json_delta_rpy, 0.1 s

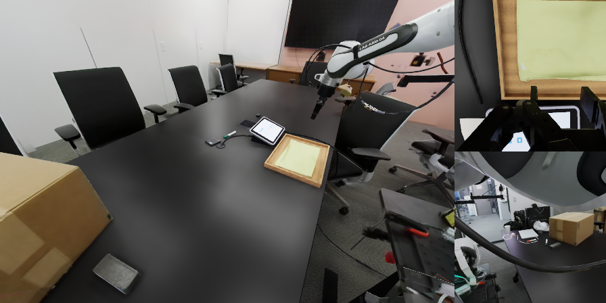R 528 -549 226, 12 -1 -99, -1 100 -1, 45. Camera 492 440 574, 42 -70 -57, -85 -53 2

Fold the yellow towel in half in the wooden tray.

{}
